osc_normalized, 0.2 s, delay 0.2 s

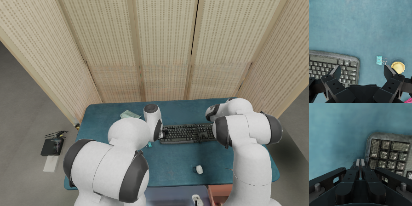R 571 -363 28, -1 0 -100, -19 98 0, 1. L 438 97 153, 6 -8 -99, -19 98 -9, 85. Camera -76 73 1077, 66 4 -75, 3 -100 -3

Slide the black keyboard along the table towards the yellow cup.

[-0.002, 0.042, 0.000, 0.000, 0.000, 0.000, 1.00, -0.001, 0.002, -0.002, -0.001, 0.001, 0.004, -1.00]
